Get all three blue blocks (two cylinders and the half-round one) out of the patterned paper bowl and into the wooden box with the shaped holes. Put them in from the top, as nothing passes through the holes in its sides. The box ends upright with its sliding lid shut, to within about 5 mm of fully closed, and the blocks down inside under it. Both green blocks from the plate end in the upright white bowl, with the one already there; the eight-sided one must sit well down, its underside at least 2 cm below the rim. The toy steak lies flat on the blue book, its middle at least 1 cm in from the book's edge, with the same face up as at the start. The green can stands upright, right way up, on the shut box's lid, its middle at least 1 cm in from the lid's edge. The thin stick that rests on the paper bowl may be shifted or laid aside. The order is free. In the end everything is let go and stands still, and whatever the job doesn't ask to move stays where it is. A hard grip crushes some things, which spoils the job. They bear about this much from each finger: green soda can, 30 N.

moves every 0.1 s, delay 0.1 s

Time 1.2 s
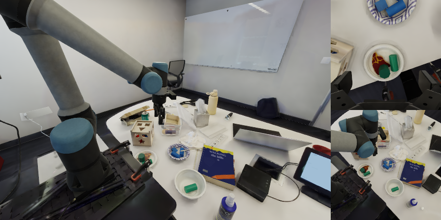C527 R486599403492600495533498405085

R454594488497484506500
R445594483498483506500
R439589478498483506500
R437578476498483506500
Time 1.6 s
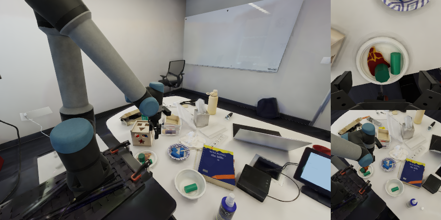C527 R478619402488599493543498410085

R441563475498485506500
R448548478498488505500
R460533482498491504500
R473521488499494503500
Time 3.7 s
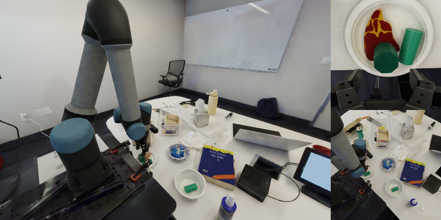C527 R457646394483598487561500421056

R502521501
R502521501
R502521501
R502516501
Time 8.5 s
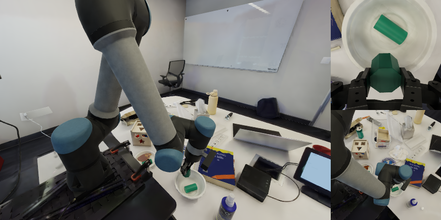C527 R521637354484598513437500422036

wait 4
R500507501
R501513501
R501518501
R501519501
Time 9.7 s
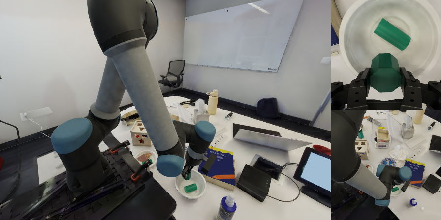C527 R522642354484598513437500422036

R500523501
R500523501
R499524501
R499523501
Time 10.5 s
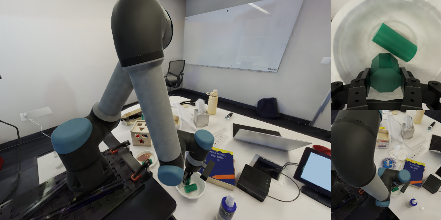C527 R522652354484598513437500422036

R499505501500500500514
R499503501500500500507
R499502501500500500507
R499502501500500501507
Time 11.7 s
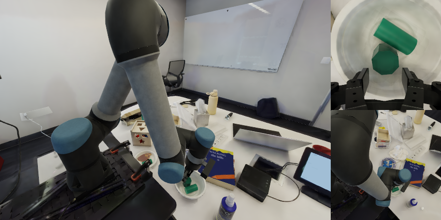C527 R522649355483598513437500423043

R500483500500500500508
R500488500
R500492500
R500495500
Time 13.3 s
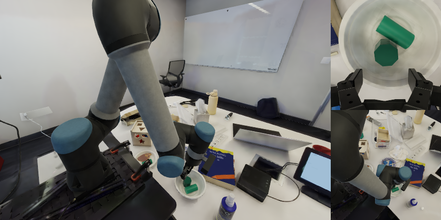C527 R521644356484598512439500421059

R433516569489457491500
R416515576487449489500
R402511574486443487500
R395505566486441486500
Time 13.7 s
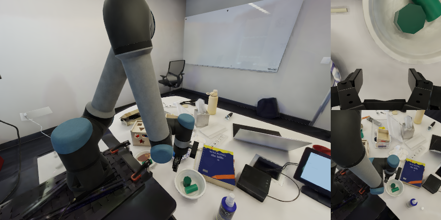C527 R508647371489599499466496406059

R394498554487442485500
R401492541488446486500
R415489528490454487500
R435490517493465490500
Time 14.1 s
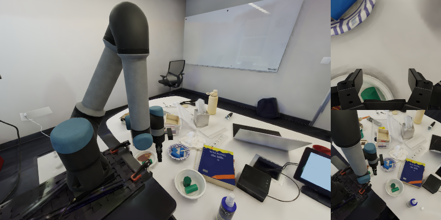C527 R485647386505599487512486402059

R456493509495477494500
R473496504497487497500
R485499501498493499500
R492500500499497500500
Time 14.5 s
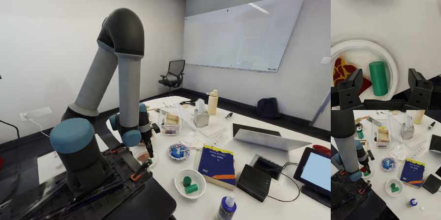C527 R473645390515598484533480408059

R495501499
R496501499
R497501499
R498501499
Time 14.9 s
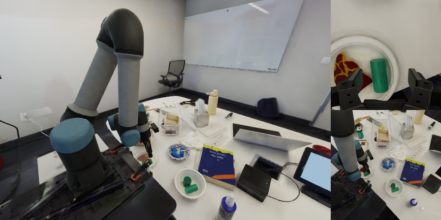C527 R471645390516597484535479408059

hold
hold
hold
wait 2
R502506501500500500475
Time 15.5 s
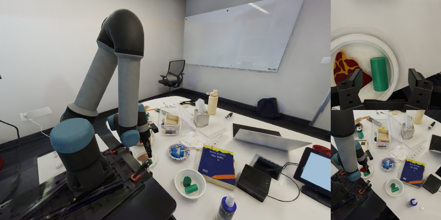C527 R471645390515597484535479409059

R502512501500499500475
R503517502500499500475
R503516502
R503518502500500499484
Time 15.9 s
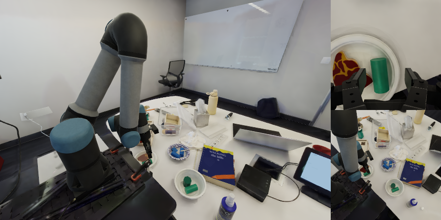C527 R471647390515597484535479409043

R503520501
R503522501
R502519501
R501520501
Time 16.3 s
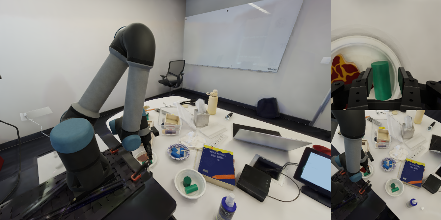C527 R472652390516597484535479409034

R501520501
R501521501
R501519501
R501516501
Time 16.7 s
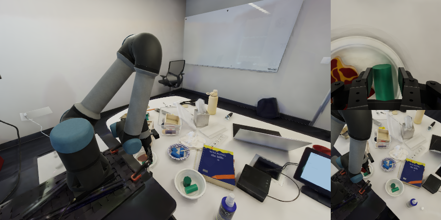C527 R472656390516597484535479409034

R501513501
R501509501
R500506501
R500503501500499500466
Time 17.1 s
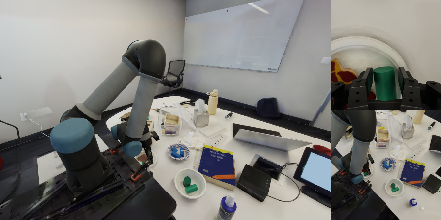C527 R472660390516597484535479409034

R500502501500499500466
R501501501500499500466
hold
R501495500500500500472
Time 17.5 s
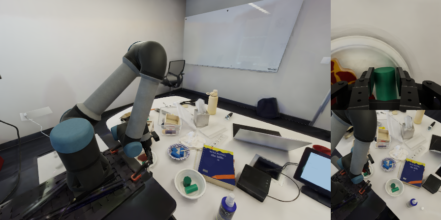C527 R472660390516597484536479409028

R500488500500500500472
R500482500500500500472
R500480500
R500478500
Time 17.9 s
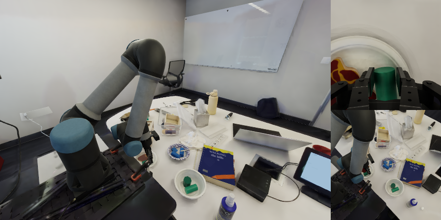C527 R472659390516597484536479409028

R500477500
R500475500
R500477500
R500482500
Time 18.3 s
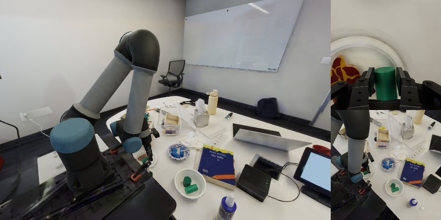C527 R472654390516597484536479409028

R499488500
R499492500
R499495499
R500497499
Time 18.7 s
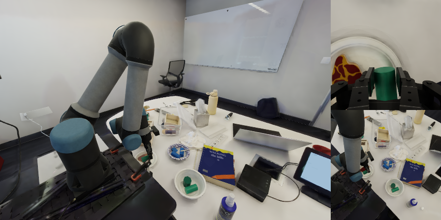C527 R472650390516597484536479409028

R500498499
hold
hold
R504499499501501501490
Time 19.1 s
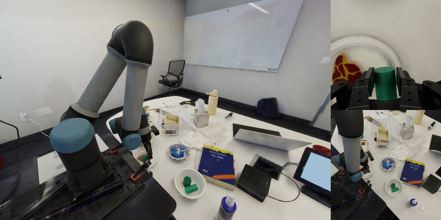C527 R472650390516597484536479409028

R517499497501502502490
R535498492503504503490
R558497485504506504490
R579493474506508505490
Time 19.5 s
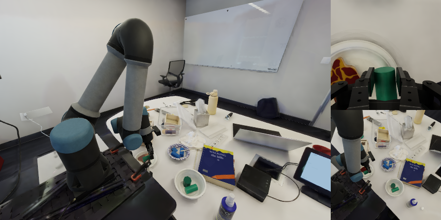C527 R475649389514598484535480408028

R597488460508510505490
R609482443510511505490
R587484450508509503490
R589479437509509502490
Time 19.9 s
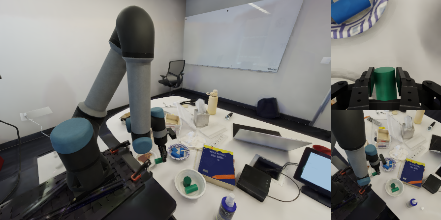C527 R493648383510599488530486406028

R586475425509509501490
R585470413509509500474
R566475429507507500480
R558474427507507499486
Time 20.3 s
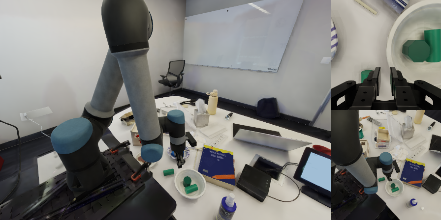C527 R516642364507600496521494403011

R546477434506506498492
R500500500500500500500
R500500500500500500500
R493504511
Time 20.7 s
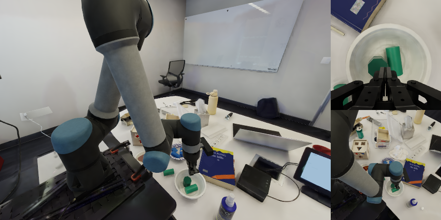C527 R526637351508600499517498402001

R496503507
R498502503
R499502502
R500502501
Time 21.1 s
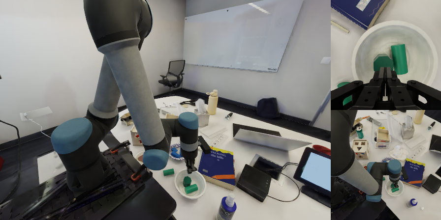C527 R525637353507600499518497402001

R500502501
R500502501
R495504504500500501540
R491505507500500501540
R486506509500500502540
R483507511500499502540
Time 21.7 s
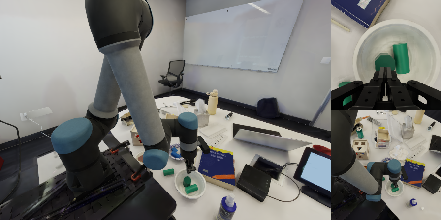C527 R524638354507600499518498402005

R481507512500499503540
R485506510500499502536
R484506510500500502521
R484506510500500502518
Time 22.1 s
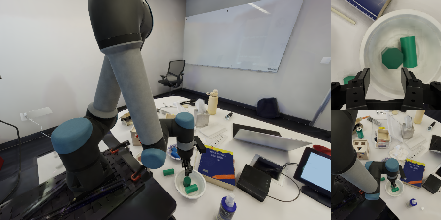C527 R520640357505600499519498402043

R482506511500500502514
R481507512500500502505
R480507513500500503500
R480507513
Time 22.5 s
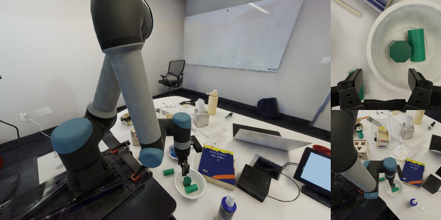C527 R516641359504600499519498402059

R480507513500499503500
R480507513
R480507512500499503500
R481507512
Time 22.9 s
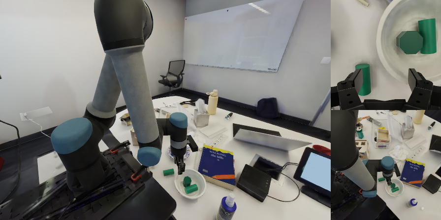C527 R511643363501600499519499402059

R482507511
R484506510500500502500
R485505509
R488504507
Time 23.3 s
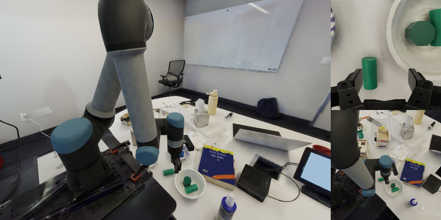C527 R507644365500600499520499402059

R489504507500500502500
R490504506
R490504506
R491503506
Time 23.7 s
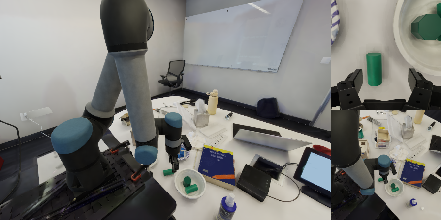C527 R505645367499600499520499402059

R491503505
R492503505500500501500
R493503504
R493502504
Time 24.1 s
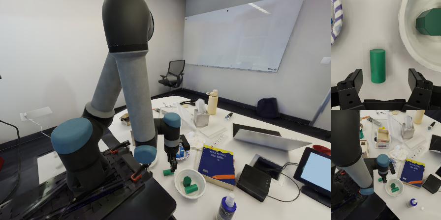C527 R503646369498600499520499402059

R494502503
R494502503500499501500
R495502503
R495502503
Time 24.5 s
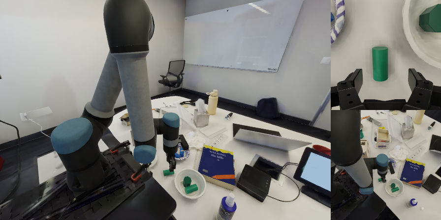C527 R501646369497600499520499402059

R496501502
R496501502
R496501502
R496501502
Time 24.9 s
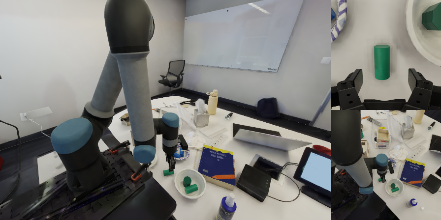C527 R500647370497600499520500402059

R496501502500500501500
R496501502
R496502502
R496502502
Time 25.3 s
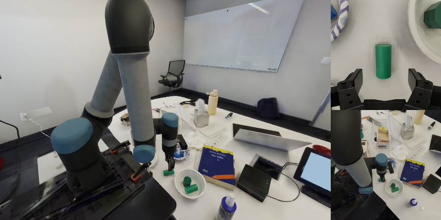C527 R500647371497600499521500402059

R496502502
R497501502
R498501501
hold
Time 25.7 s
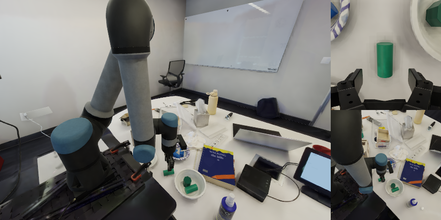C527 R499647371496600499521500402059

hold
hold
R500506500501500499481
R500512500501500498481
R501517500501500497481
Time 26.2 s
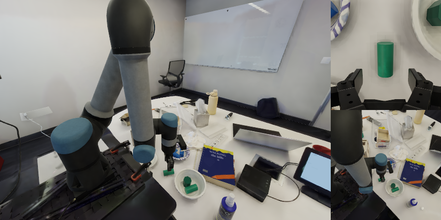C527 R499648371496600499521500402059

R501516500501500497490
R501518500501500497489
R501519500
R501521500
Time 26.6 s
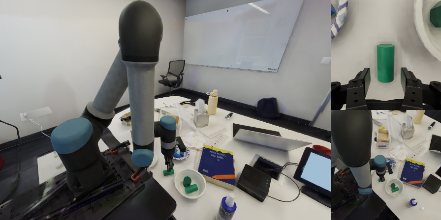C527 R499652371499600500521500402040

R501517500
R501518499
R501519499
R501521499
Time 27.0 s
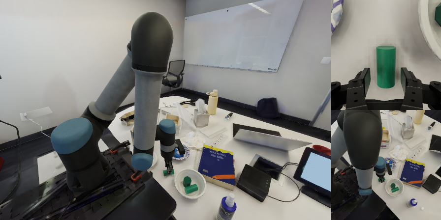C527 R499656371499600500521500402040

R502518500
R502515500
R502512500
R502508500
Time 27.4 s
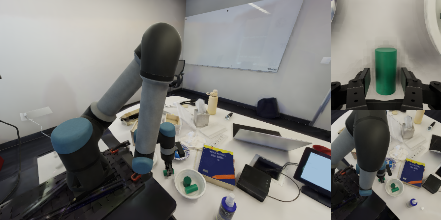C527 R499661371499600500521500402040

R502506500
R502503500500500500460
R502502500500500500460
R501501500500500500460
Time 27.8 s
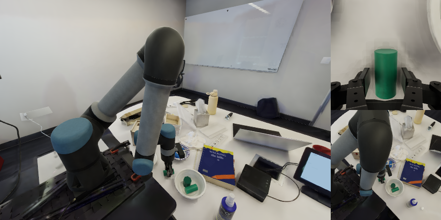C527 R499662371499600500521500402040

hold
R501495500500500500468
R500486500500500500473
R500480500500500500473
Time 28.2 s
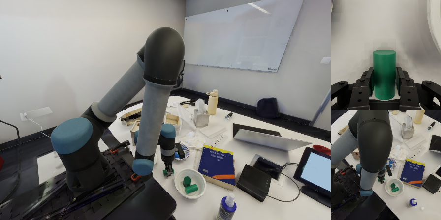C527 R499662371499600500521500402027

R500481500500500499473
R500479500
R500478500
R501476500
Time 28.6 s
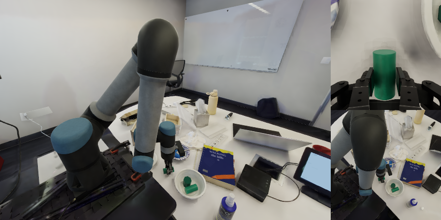C527 R499658371500600500521500402027

R501480500
R501479500
R500478500
R500476500
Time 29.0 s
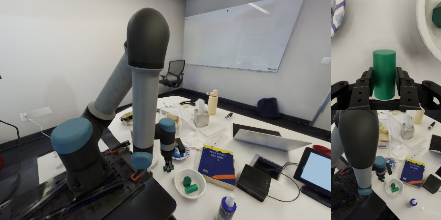C527 R499654371500600500521500402027

R500480500
R500479500
R500478500
R500476500
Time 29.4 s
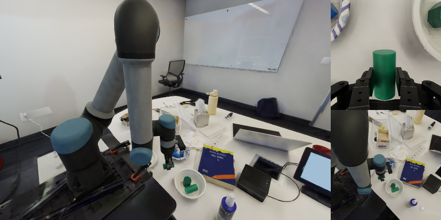C527 R499649371500600500521500402027

R500480500
R500485500
R500491500
R500494500
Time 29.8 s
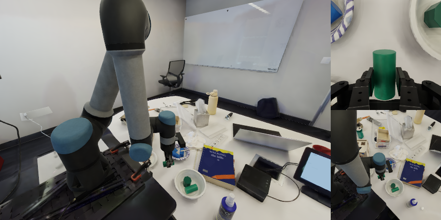C527 R499644371500600500521500402027

R500496500
R500498500
hold
hold
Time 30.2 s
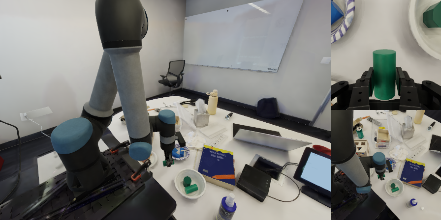C527 R499643371500600500521500402027

hold
R519500485500501500490
R559498448500503500490
R594493405500506500490
R585494411500505500490
R578492407500505500490
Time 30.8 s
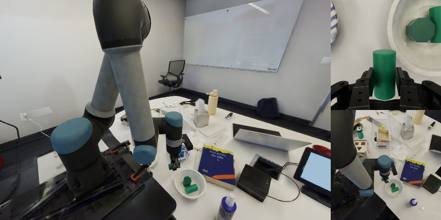C527 R506643365500600500520500402027

R551495433500504501490
R531497455
R516499474
R508501486
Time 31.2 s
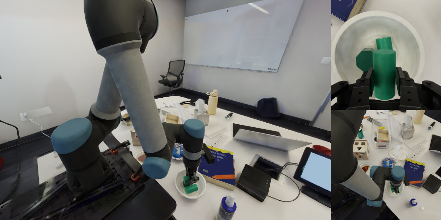C527 R524640344500600500515500401027

R503502493
R502502496
R500502498
hold
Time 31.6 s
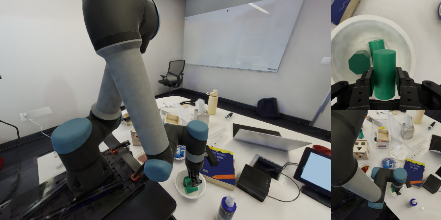C527 R526640342500600500515500401027

hold
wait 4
R502504501500493499490
R504508501500487499490
R504514501500486499490
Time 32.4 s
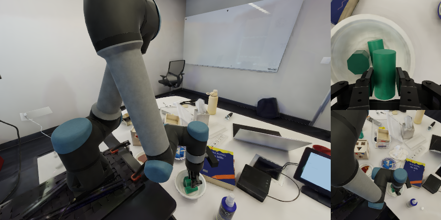C527 R525641341500600500516500401027

R505518501500487500490
R504519501500490500490
R504521501500494500490
R503521501500496500490
